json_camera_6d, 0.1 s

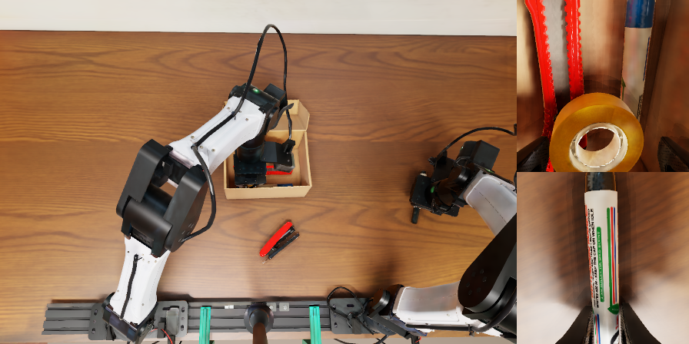R 396 66 808, 3 18 98, 94 32 -9, 14. L -21 7 788, -3 52 85, 5 85 -52, 66. Camera 788, 3 -33 -94
{"right": {"position": [0.396, 0.066, 0.808], "rotation": [0.328, -0.931, 0.159, 0.944, 0.317, -0.090], "gripper": 0.014}, "left": {"position": [-0.021, 0.007, 0.788], "rotation": [0.998, -0.024, 0.052, 0.048, 0.853, -0.520], "gripper": 0.066}}

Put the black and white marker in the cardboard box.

{"right": {"position": [0.392, 0.059, 0.794], "rotation": [0.314, -0.937, 0.154, 0.949, 0.305, -0.078], "gripper": 0.000}, "left": {"position": [-0.018, -0.001, 0.777], "rotation": [0.998, -0.023, 0.054, 0.048, 0.856, -0.514], "gripper": 0.065}}
